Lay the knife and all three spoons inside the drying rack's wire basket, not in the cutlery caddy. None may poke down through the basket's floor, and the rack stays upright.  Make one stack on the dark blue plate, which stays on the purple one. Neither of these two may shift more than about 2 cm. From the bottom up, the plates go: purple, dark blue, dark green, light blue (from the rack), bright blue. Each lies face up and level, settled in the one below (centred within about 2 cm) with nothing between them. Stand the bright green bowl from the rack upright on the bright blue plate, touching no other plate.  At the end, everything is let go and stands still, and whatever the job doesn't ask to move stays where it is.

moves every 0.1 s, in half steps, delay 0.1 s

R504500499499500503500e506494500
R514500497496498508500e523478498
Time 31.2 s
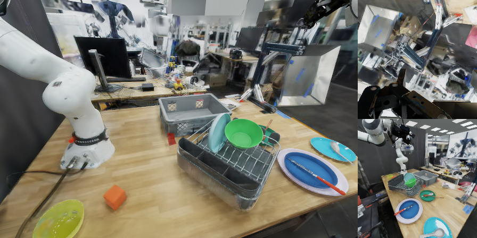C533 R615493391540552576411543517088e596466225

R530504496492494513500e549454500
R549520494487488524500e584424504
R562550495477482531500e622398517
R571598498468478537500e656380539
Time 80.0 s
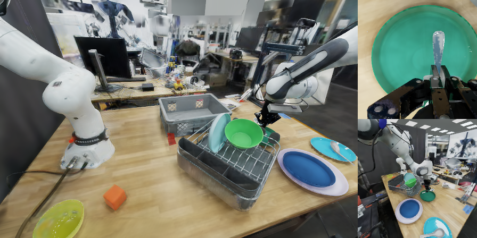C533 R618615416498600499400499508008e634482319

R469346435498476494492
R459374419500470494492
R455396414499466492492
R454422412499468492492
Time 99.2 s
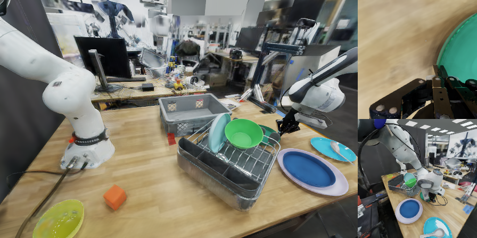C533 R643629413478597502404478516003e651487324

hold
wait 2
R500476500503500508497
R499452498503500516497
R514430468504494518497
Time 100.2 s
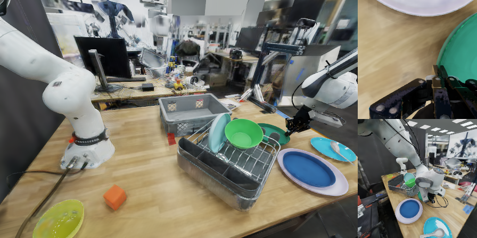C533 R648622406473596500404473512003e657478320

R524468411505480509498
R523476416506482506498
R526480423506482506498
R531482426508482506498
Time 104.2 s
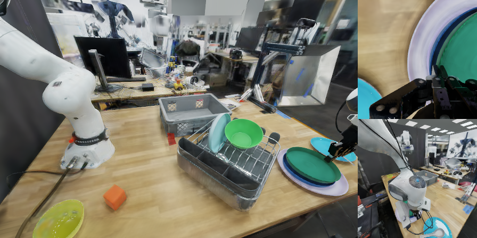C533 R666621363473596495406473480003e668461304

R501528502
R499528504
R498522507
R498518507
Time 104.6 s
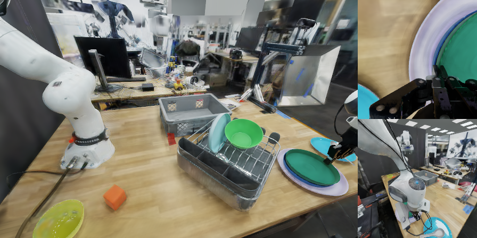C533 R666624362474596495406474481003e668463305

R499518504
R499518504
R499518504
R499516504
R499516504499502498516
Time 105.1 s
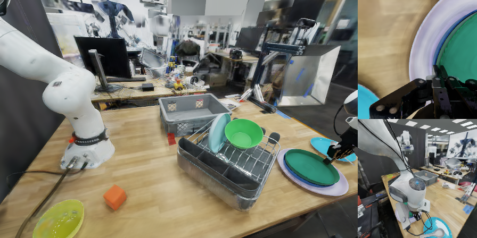C533 R666625362474596495405474481003e668463306

R499510504499502498516
R501504504499502498514
R500502500
hold
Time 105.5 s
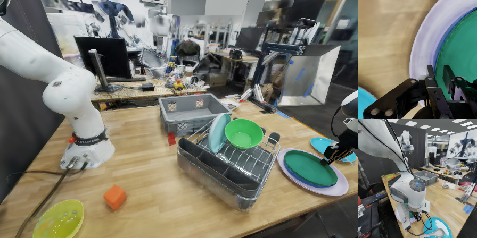C533 R665626363474597495405474481019e668465307

R504496499
R504494501
R504494499
R502494499
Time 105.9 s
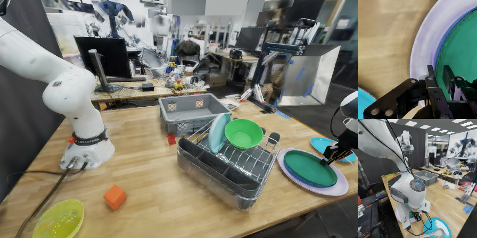C533 R665627363475597495405474482018e668465308

R501494497
R499494498
R499494498
R499494498
R499496498
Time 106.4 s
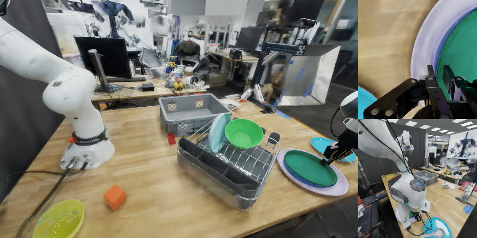C533 R666627363475597495405475482018e668465308

R501496496
R501498496
R500498494
R498498494
R498498494
R498498494
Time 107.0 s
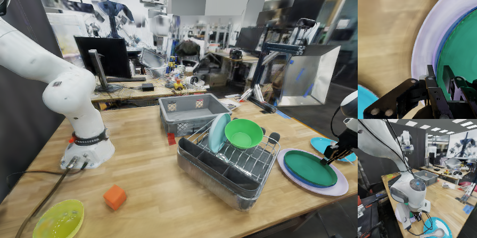C533 R666626363475597495405475482018e668465307

hold
hold
hold
hold
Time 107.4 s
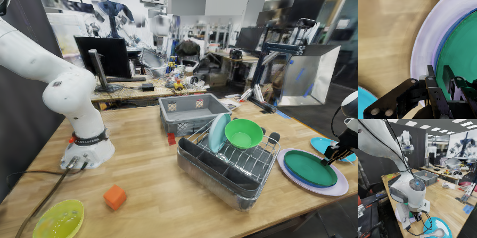C533 R666626363475597495405475482018e668464307

hold
R505480502
R510462503
R524440508499504498500
R536426511501506496500
R553428519501512491506
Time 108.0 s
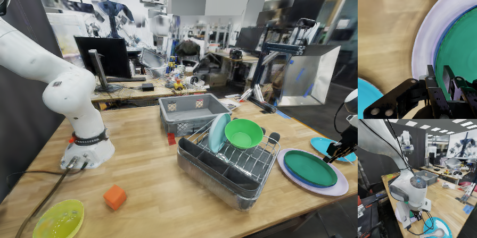C533 R668621364475597495405475482018e667462304

R564436524500518487506
R567448527499520485505
R571472534499522485500
R578490541498524484500
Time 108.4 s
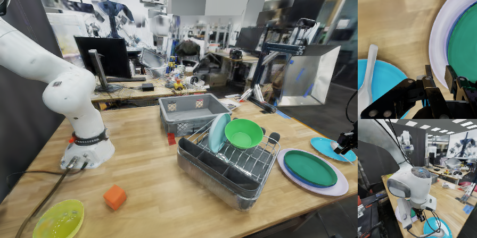C533 R676612366480598497403480489024e665457299

R571504541499522485500
R570518543499522485509
R566528545499520485509
R562534544499518485507
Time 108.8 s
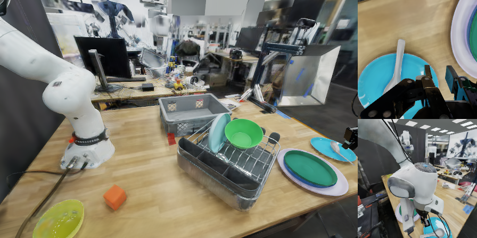C533 R688608370489599499401489503030e665456299

R558536543500516487500
R543534538500512489500
R538532535501510491500
R535530532501508491500
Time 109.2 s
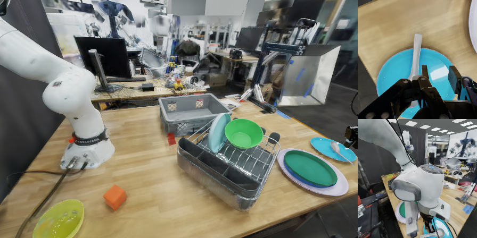C533 R695610373494600498401494511033e665459302

R532528531502506493500
R531528529502504493500
R529526528502504493500
R529526528502504493500
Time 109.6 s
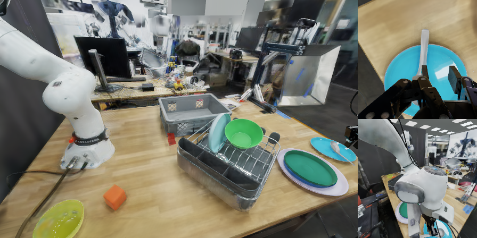C533 R699611375496600498401496515033e665461304

R526526527502504493500
R523526524502504493500
R518524521502502495500
R514524521
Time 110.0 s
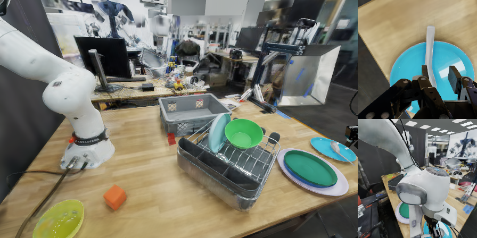C533 R701612376497600498402498517033e665462306

R511522519
R511522519
R510520518
R510520516
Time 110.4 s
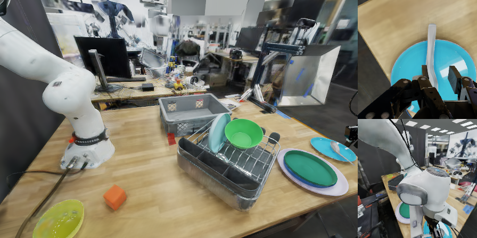C533 R701612377498600498402498517033e665463306

R506514511
R505508507
hold
hold
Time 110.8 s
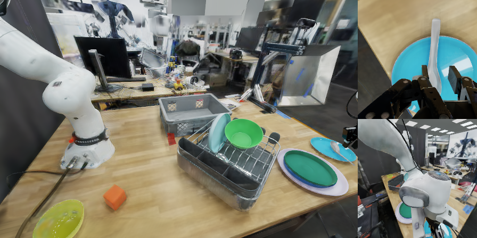C533 R702615379499600499401499517033e665465308

R499494498
R499496496
R497496497
R497496497
R497496497
R497496497
R497496497
R497496497
R497496497
R497496497
R498496494
R498498494
R498498494
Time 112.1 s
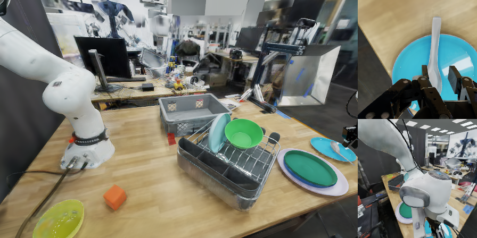C533 R703615379499600499401499517033e665465308

R499500496
hold
hold
hold
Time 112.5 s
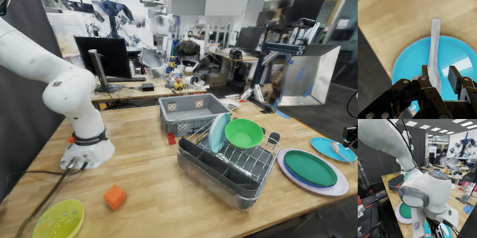C533 R702615379499600499401499517033e665465308

hold
R500518500
R499534498
R499552498500502500500
R499564503
R500562506
R500558511
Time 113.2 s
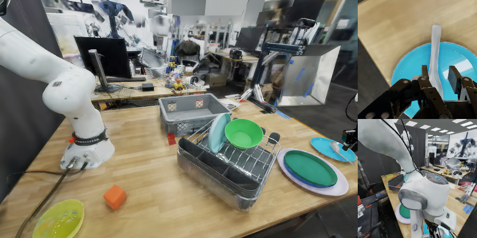C533 R702618377499600498402499518033e665466309

R502550516
R503544520
R505536521
R505536521
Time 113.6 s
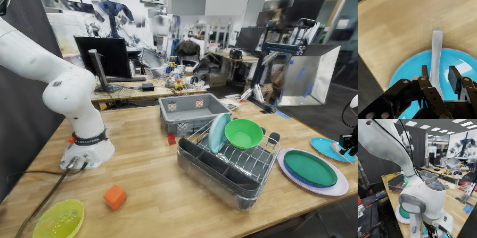C533 R701624376499600497402500519033e666469312

R505536520
R505536520
R505538520
R505532520
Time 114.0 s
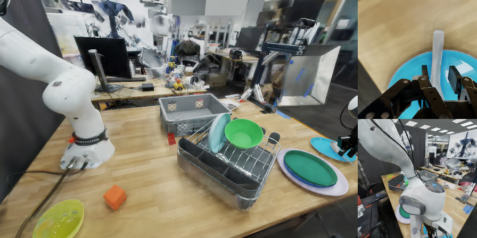C533 R701626376500600497402500519033e666471313

R507526519
R505522520
R505520520
R505518520
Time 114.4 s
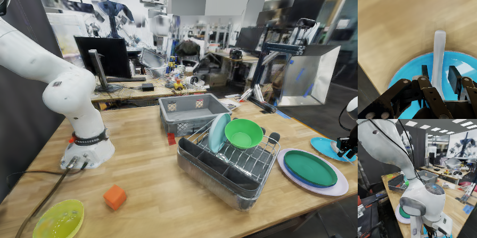C533 R702628376500600497402500519033e667473314

R504518518
R505518515503498501467
R505514509502498499467
R502508506500498500469
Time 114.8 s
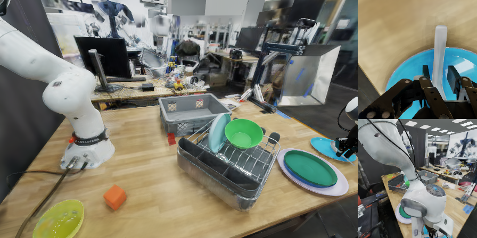C533 R702629377499600498402500519031e668474315

R499502503500500500480
R498498501500500500486
R497498499500500500486
R499498498500500500486
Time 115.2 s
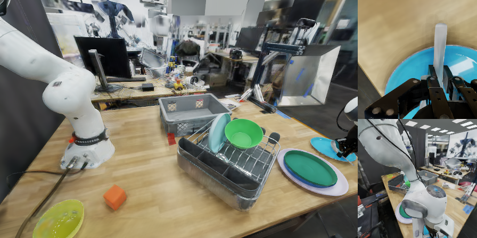C533 R702630378499600499402500519014e668475315

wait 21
R497472497
R495446498
R470410492500492500490
R443384484501486502490
R411372470499478503490
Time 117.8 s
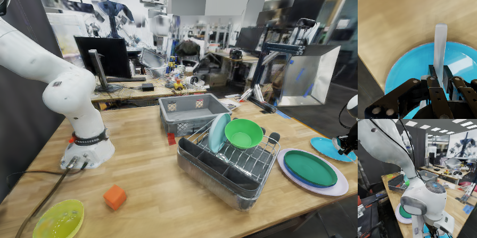C533 R701624379499600501402499518014e666470312

R392372459497472503490
R383376450496470501490
R382380448498470501490
R387388449498470501490
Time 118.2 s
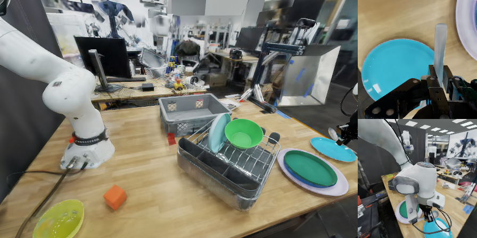C533 R685607377497600502400497504014e660457301

R392392451498472501490
R404408455498476501490
R412422461498480501490
R420436465498484501490
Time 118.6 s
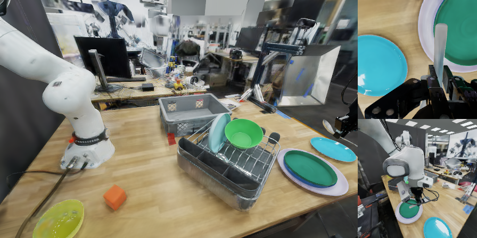C533 R669594372496600502401496490014e654448288

R420448466497484499490
R419458467499484498490
R415462470499484498490
R413472469499484498490
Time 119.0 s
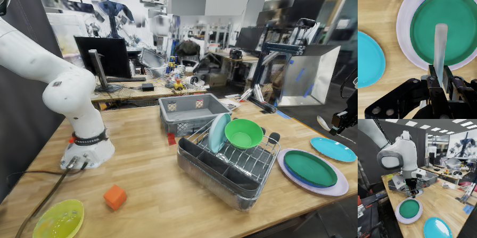C533 R654586367494600502402494479014e651443277

R412478472499486498490
R412482472499486498490
R412486473499486498490
R410488474500486500490
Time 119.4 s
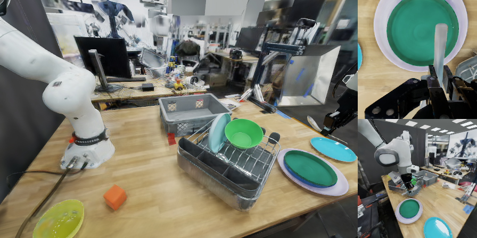C533 R642584363493600502405494470014e649442273

R411490476500486500490
R408492479500488500490
R406492480503488501490
R404492481503488501490
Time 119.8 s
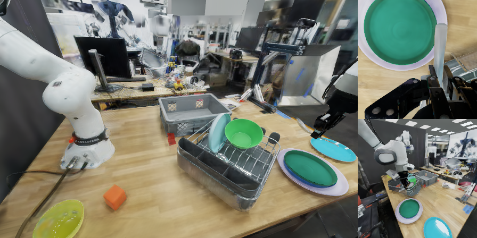C533 R627583358492600501409494460014e646441270

R404494481503488501490
R403494483503488501490
R403494483503488501490
R401494484503488503490
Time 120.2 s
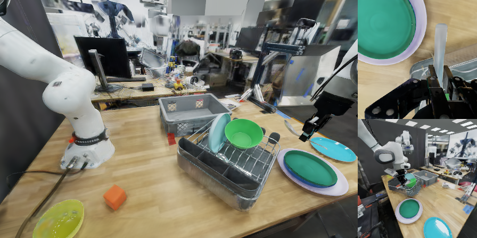C533 R613583354492600501413493451014e644441268

R402494486503488503490
R400494486503488503490
R398496487503490501490
R395496490503490501490
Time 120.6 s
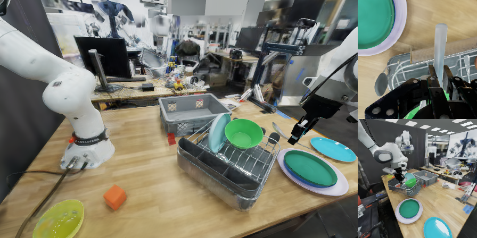C533 R599583349491600501418493443014e641441268

R394498493501488502490
R394500495501486502490
R392504495501486502490
R392506495501488502490
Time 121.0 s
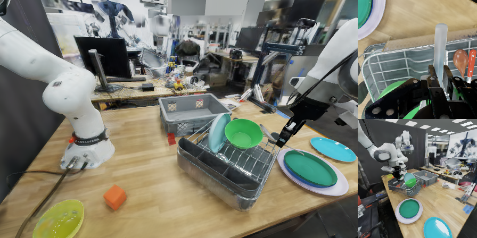C533 R587582345489599501423493437014e639441267

R392516495503486501490
R393524497503484501490
R396532498503482501490
R415556504501488502490
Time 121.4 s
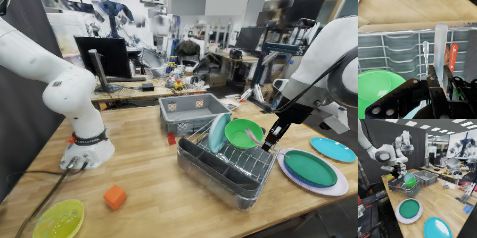C533 R571583341488599501430493429014e635443271

R434578512
R449594518
R463604521
R473604524
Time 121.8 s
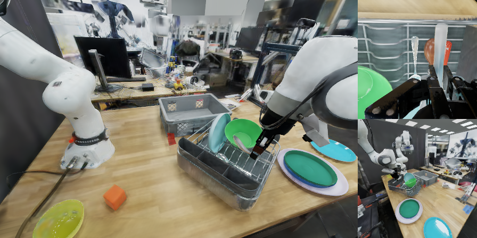C533 R564590339487599501434492425014e631446278

R480594526
R484580527
R483566525
R483554523
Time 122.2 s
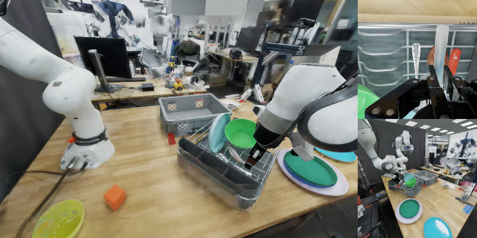C533 R564604340487599500434492425014e626453288

R482550521
R484546520
R484540520
R485538518
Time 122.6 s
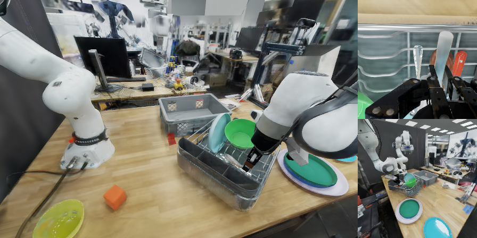C533 R563608341487599500434492425014e624455291

R484538516
R484534516
R484532516
R485528518
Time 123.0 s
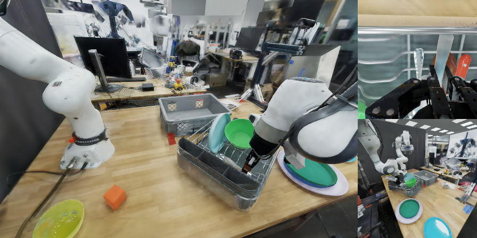C533 R563612341487599500434491425014e622458294

R487522517
R487516517
R487512517
R485510518
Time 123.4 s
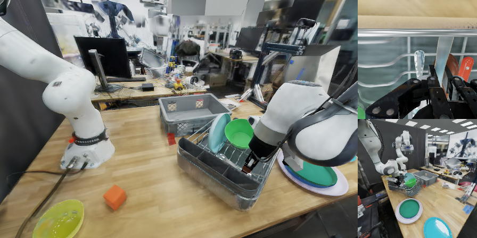C533 R563614341487599500434491425014e621459295

R485510518
R488510513
R492508507499502498514
R497506503499502498512
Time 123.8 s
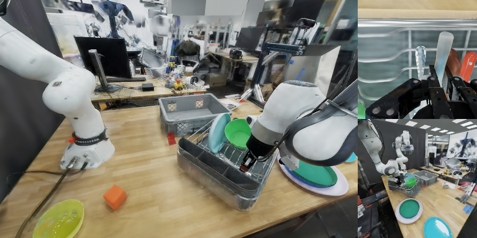C533 R562615343487599501433492426014e620460296

R500506500499502498512
R504504499
hold
R502496499
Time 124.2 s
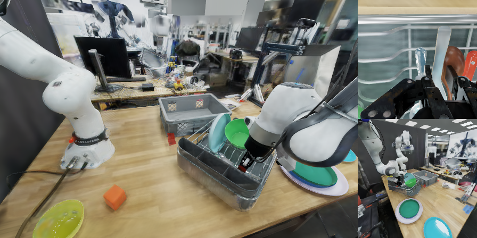C533 R561616343488599501433492427026e619461296

R502494499
R502494499
R501494497
R501494497
R501494497
R501494497
R501494497
R503496497
R503496497
R503498497
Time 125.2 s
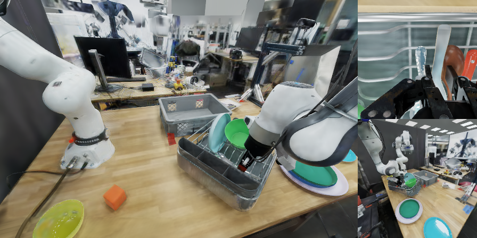C533 R561616343488599501432493427026e619461296

R503500497
R503500497
R503500497
hold
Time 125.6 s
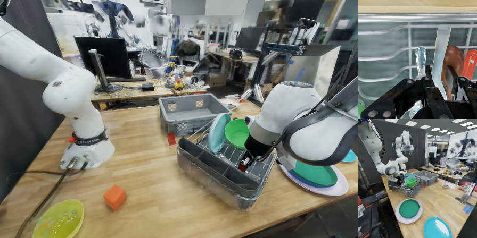C533 R561615343488599501433493427026e620461296

hold
hold
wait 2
R500478500
R500454500
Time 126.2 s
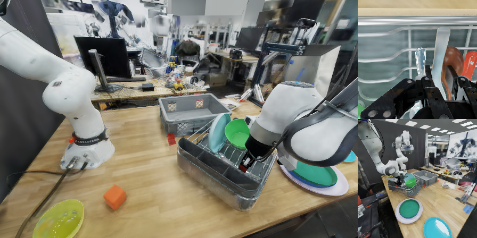C533 R562615343488599501433493427026e620461296

R495414504503506509500
R491380505506514517500
R479374520509522526500
R470382534511524530500
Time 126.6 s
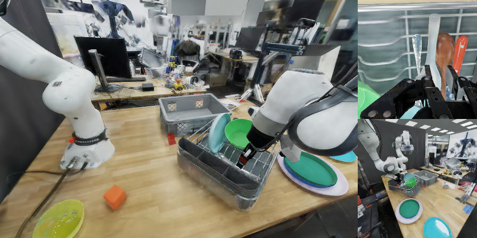C533 R559604344483598504429491430026e624455291

R451394555514526535500
R436408571517526536500
R433422574517526536500
R431432575516524535500
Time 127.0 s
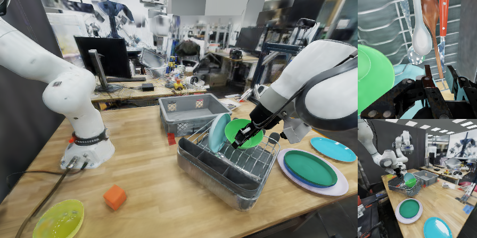C533 R552587351468594515422483440026e630449285

R441458563512518528504
R454480550507514521500
R465500540503510516500
R468508535503510514500
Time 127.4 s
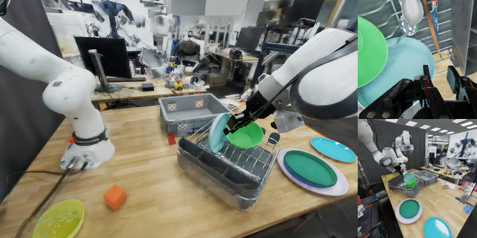C533 R545579358460589523419478446030e631449285

R470510534503510514500
R469510532503510514500
R470508530503508514500
R474508524501506510500
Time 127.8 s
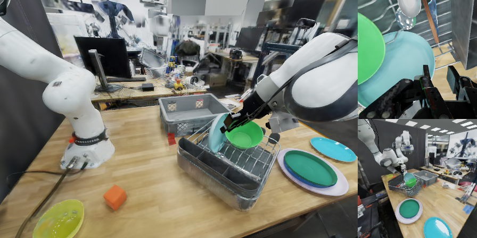C533 R543580360457587526418475448030e630451288

R480506522501506508500
R484504520501504508500
R486504520501504508500
R487504517500504506500
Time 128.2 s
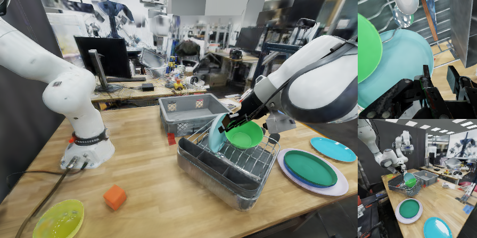C533 R542580361456586527418474448030e630452290

R490504519500504506500
R491504516
R492504513
R496504508
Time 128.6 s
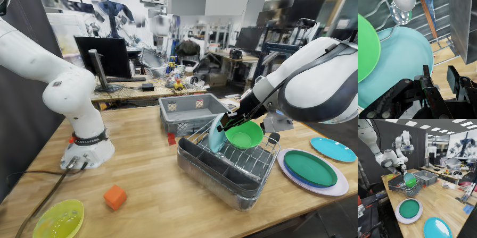C533 R541580362455585527418472451030e630453291

R499502503
hold
hold
R501496497
